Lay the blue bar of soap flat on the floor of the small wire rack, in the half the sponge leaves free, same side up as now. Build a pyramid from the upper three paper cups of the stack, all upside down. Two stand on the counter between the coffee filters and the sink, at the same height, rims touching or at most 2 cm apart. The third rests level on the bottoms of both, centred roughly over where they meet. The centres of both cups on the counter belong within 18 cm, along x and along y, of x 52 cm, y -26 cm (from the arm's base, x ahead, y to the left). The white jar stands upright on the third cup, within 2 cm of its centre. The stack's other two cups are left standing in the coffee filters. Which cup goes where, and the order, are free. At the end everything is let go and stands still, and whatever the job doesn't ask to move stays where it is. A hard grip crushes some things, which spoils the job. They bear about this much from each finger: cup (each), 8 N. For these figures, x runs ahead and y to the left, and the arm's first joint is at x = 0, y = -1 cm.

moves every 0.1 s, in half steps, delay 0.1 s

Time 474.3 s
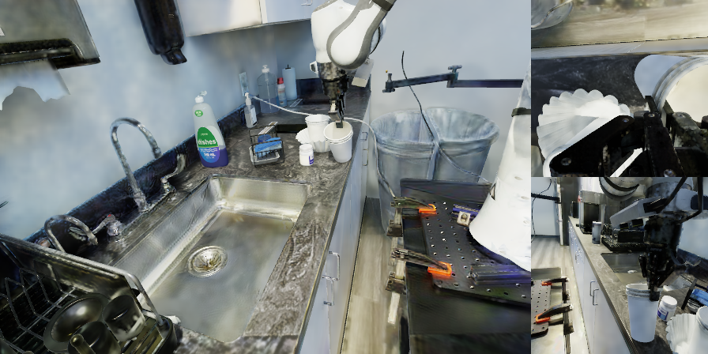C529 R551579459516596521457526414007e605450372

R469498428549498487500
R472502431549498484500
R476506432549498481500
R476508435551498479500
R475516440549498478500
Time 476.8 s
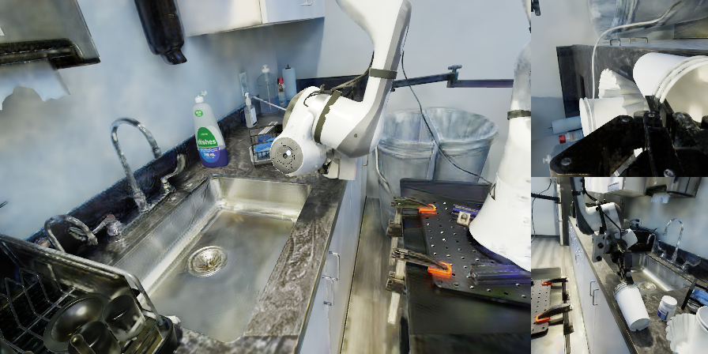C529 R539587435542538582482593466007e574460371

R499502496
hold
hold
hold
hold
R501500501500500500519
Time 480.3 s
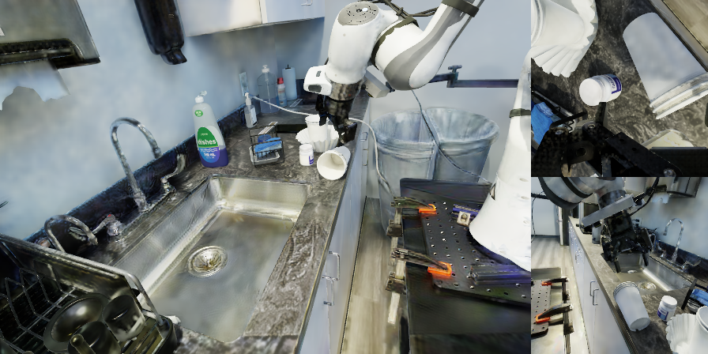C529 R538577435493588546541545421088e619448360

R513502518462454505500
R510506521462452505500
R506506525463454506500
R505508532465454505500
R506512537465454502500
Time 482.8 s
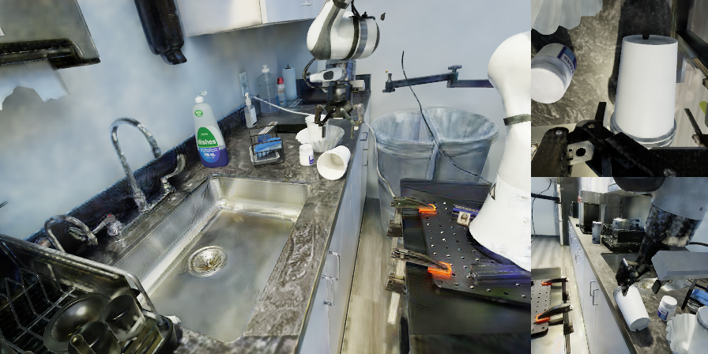C529 R546587447489597477589499455088e590454373

R497500497
hold
hold
hold
R501528493
R501552487497502503500
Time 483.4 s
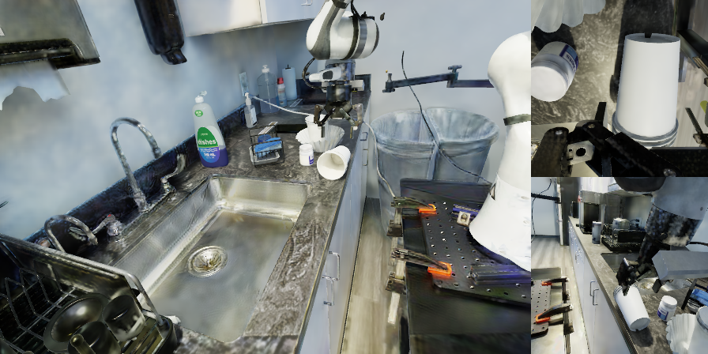C529 R545587447489596476589499455088e589454373

R503570486
R510564493
R514564500504502493500
R510558504506502494500
R509554506507500496500
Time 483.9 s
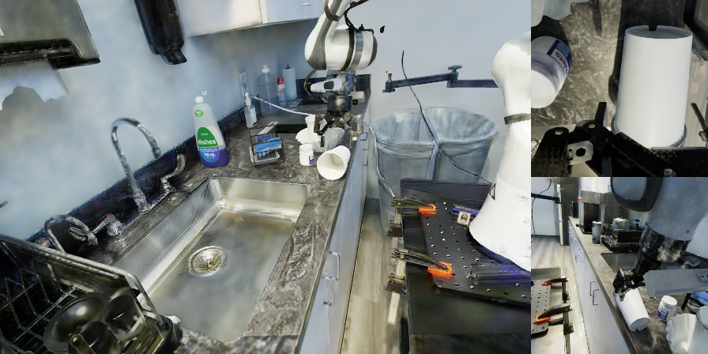C529 R544594443485595473589500454088e583456374

R510550507507500496500e472516515
R511544508507500496500e480514514
R511536508506500494500
R511532508506500497500
R510530507506500497500
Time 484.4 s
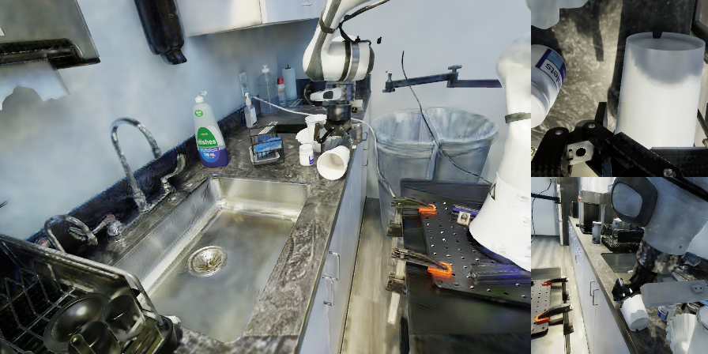C529 R544600443486595473589500454088e579459376

R510532507506500497500
R511530508507500496492e492508511
R511528508507500496492e495506514
R511522508506500494495
R514516508506500494500
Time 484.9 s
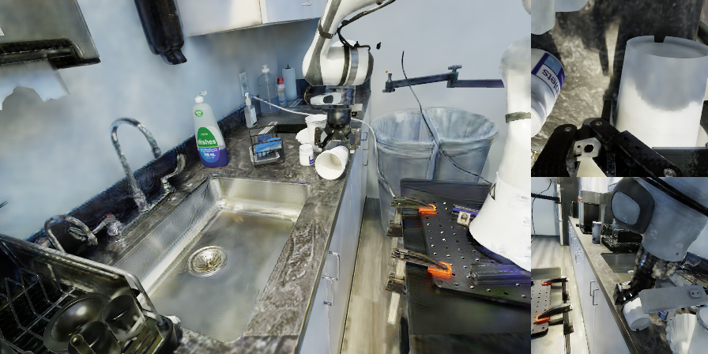C529 R543603443486595473589500454079e578460377

R514512508506500494500
R514512508506500494500
R513512507506500494500
R513512504504500496500
R513510501
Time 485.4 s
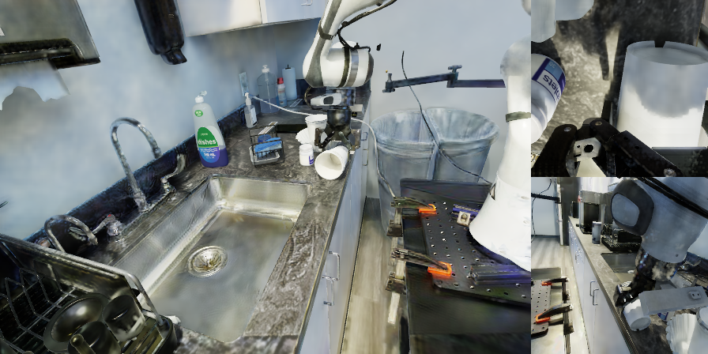C529 R544604444486596475588501453079e578460378

R508506500
R506502500
hold
hold
hold
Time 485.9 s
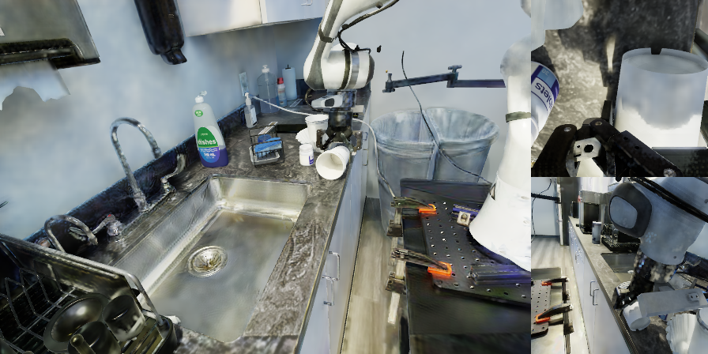C529 R545605444487596476589500454079e578460378

R499498499
R497498497
R497498497
R497498497
R497498497
R497498497
R497498497
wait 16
R500500500500500500495
R500500500500500500495
hold
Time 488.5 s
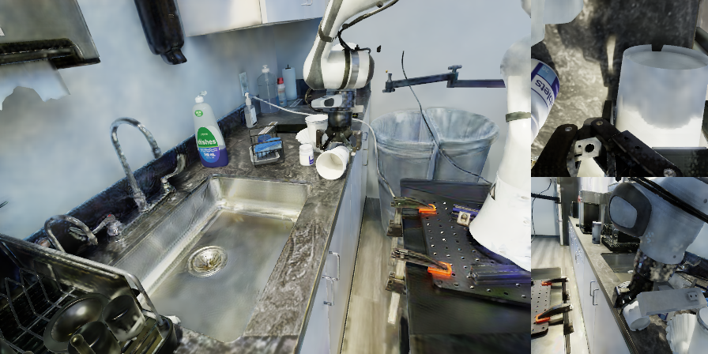C529 R545605443487596475588500453077e578460378

hold
R500490500
R500482500
R500482500e525488502
R500484500e523490502
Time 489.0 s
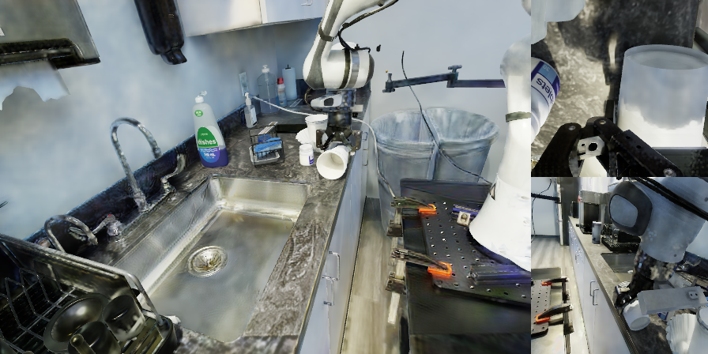C529 R544605443488596476589499453075e579460378

R500490500
R501494501
hold
hold
hold
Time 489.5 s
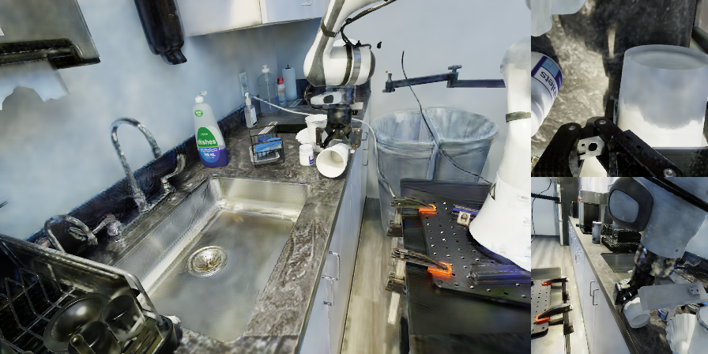C529 R544603443488596476588500453075e581458378

hold
hold
hold
hold
hold
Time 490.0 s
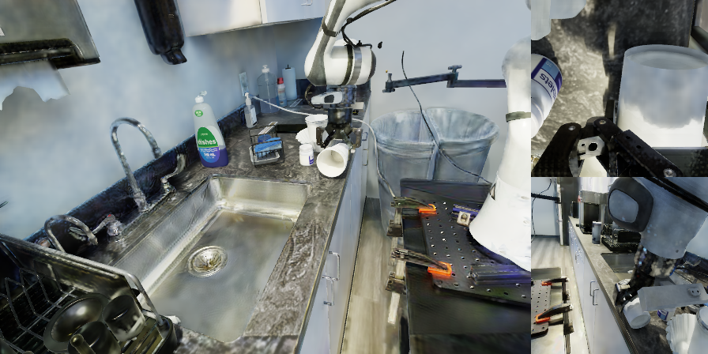C529 R545603444487596475588500453075e582458378

R512502514501504499500
R523502528501510499500
R536502540500514500500
R542502549499518499500
R540502550499518499500
R532502548499516499500e498510523
R523502539499512499500e495510523
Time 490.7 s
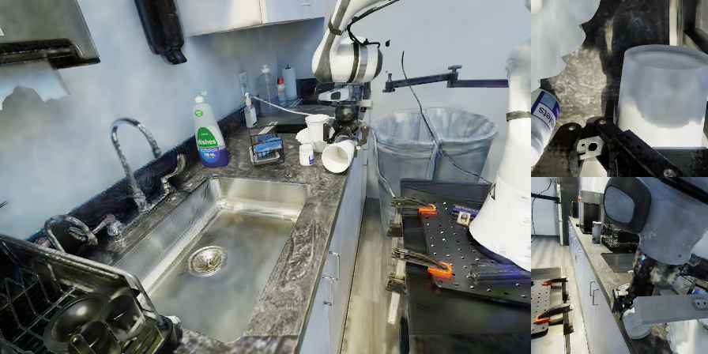C529 R551602450485596477584500446075e583458381

R512504528499508499500
R509506522499506499500
R506506520499506499500
R507506521497506497500
R507506524497506497500
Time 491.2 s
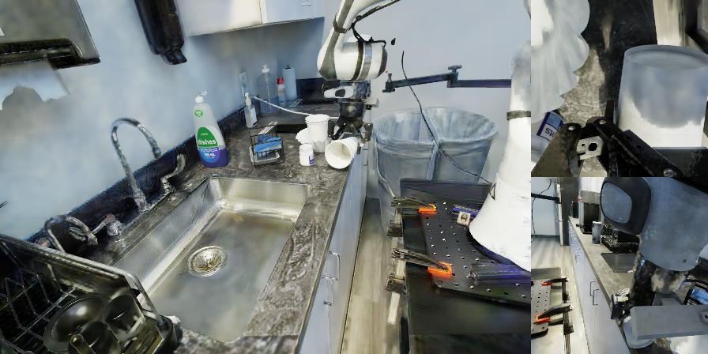C529 R555602454483596478581501441075e585458383

R507508524497506497500
R509508522497506497500
R506510517e488512516
R502510513e488512516
R499510510
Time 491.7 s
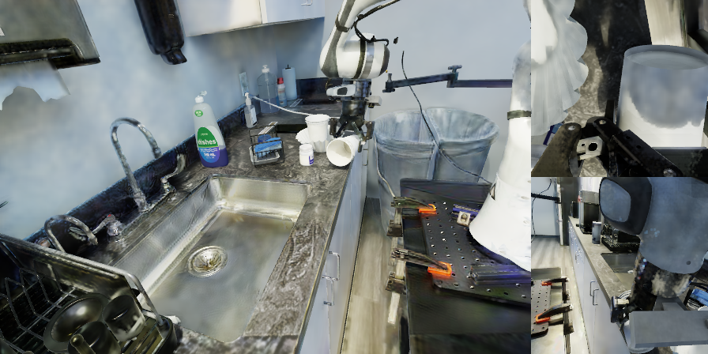C529 R557602456482596479579501438075e585459384

R499510510
R497508509
R499508507
R499510507
R501510504
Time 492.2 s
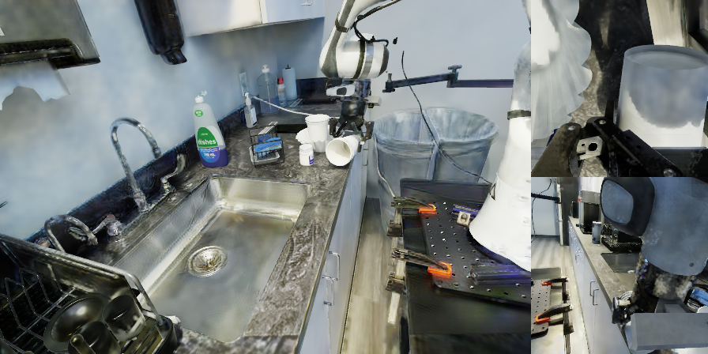C529 R556602457483596479578501438075e585459384

R501508501
hold
hold
R499496499
R499496499
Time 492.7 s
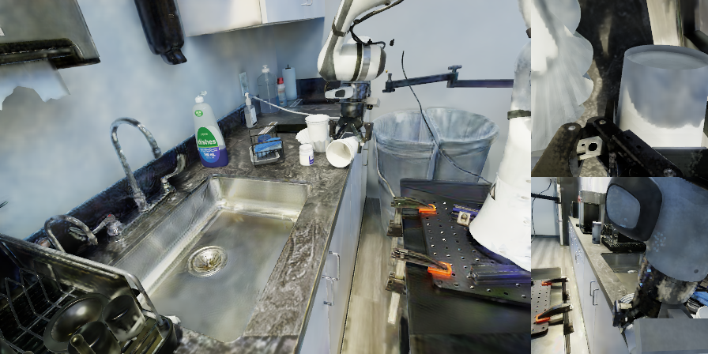C529 R557604457485596478579499439075e583460385

R499496499
R499496499
R497496497
R497496497
R497496497
R497496497
R496496496513500493500
R493498493527500481500
R494488489539500471500
R493478479545498465500
R488468469548498465500
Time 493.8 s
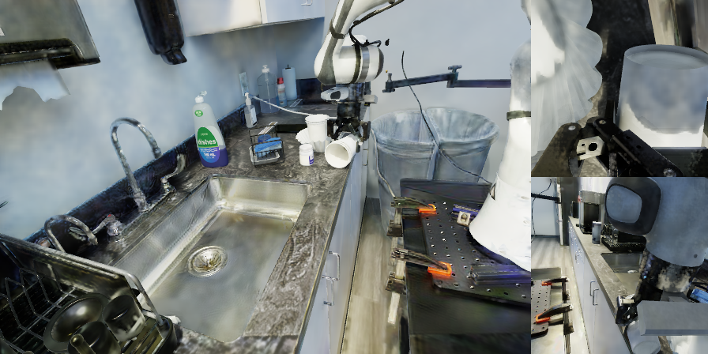C529 R556603459494599489578497438075e583459381

R487462468548498468500
R484462465548498471500
R480466464546498472500
R475468465546498472500e493492421
R473470468548496471500e466504406
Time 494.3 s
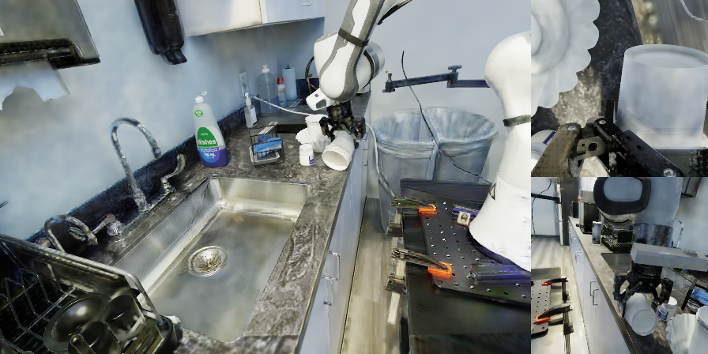C529 R554596454519597516578495437075e583455367

R473470474549496470500
R477470478550496465500
R479468485553496462500
R479464490556496460500
R480460495560494458500
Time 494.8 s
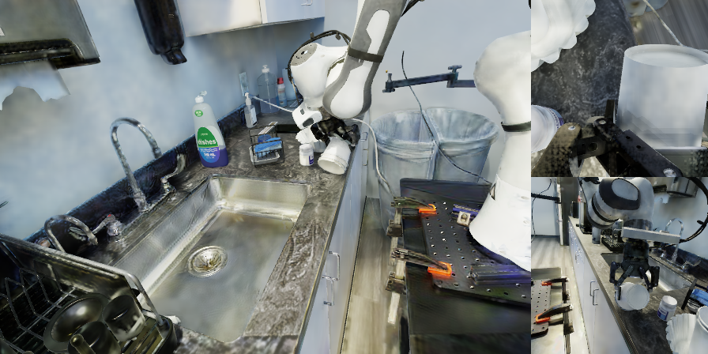C529 R549593445535585538577496436075e576458351

R475458498560494458500
R469460498560494458500
R465462496560494458500
R462468494559494459500
R459472491557494458500
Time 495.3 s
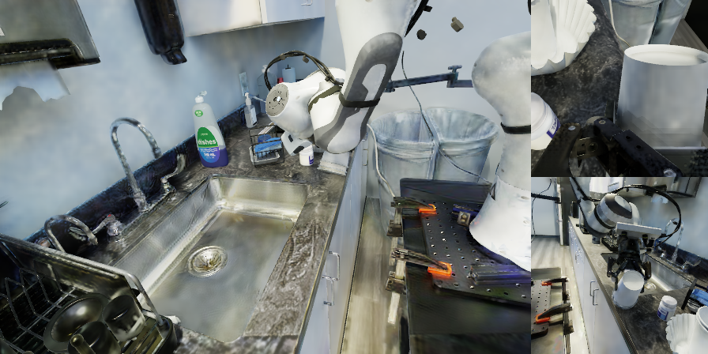C529 R547589440553560560576496435075e564472328

R460482489555494461500
R459492491549494467500e451622430
R462498494542494471500e458610445
R469498500531494480500
R472500503525496485500
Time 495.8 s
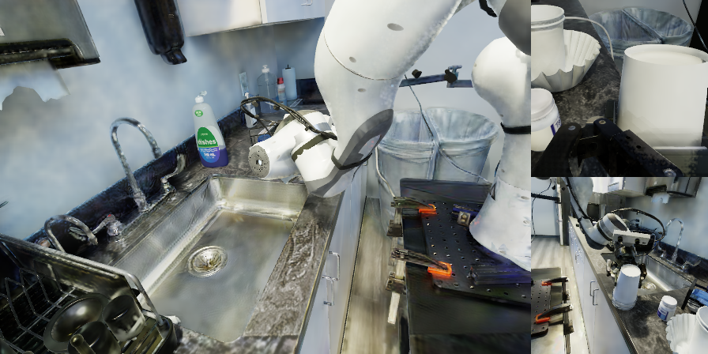C529 R542589435562530572577497436075e556490315

R476502505521496487500
R477506500521498487500
R476508499521498487500
R476512496522498486500
R477510500520496488500
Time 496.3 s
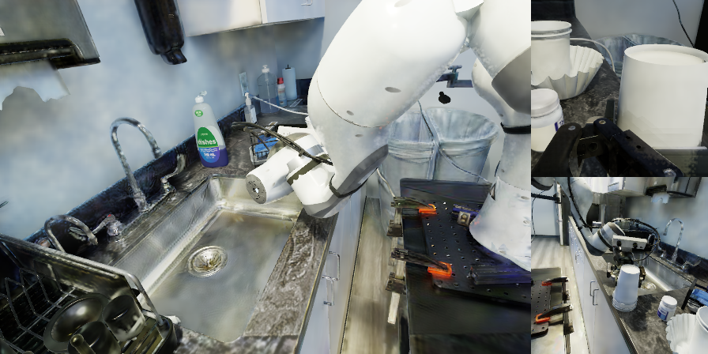C529 R540589434564516575577497436075e553500311

R480508503514496491500
R483504506510498496500
R486502506507498498500
R489502503
R490502502
